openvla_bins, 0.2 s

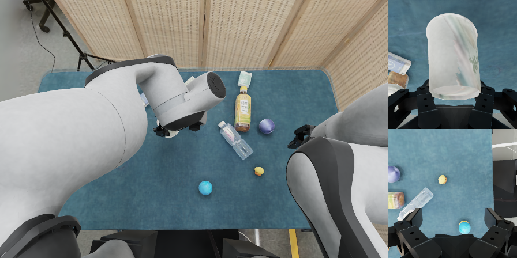R 255 89 535, -4 38 92, -12 92 -38, 85. L -128 -22 752, -56 25 79, -10 93 -36, 47. Camera 843, 1 -37 -93

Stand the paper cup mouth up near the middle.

107 113 130 120 109 146 255 130 124 117 127 159 116 142
